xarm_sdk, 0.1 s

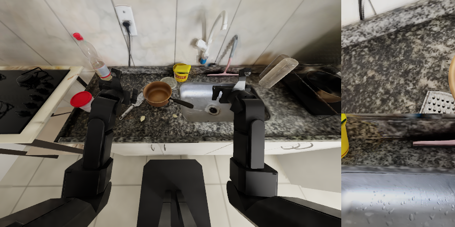R 551 -235 189, 92 0 -38, 1 -100 1, 99. L 557 240 192, 93 2 -37, -10 -95 -30, 99. Base. Camera 219 24 520, 50 0 -87, -1 -100 0
right.set_servo_cartesian([550.7, -235.4, 188.6, 178.4, -67.4, 1.8])
right.set_gripper_position(844)
left.set_servo_cartesian([556.9, 239.6, 191.6, -140.5, -61.5, -41.9])
left.set_gripper_position(842)
base.move(0.0, 0.0, 0.0)

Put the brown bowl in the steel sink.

right.set_servo_cartesian([550.5, -234.1, 188.1, 177.9, -67.2, 2.6])
left.set_servo_cartesian([555.7, 236.5, 189.0, -142.8, -61.2, -40.8])
base.move(0.3, 0.0, 0.0)
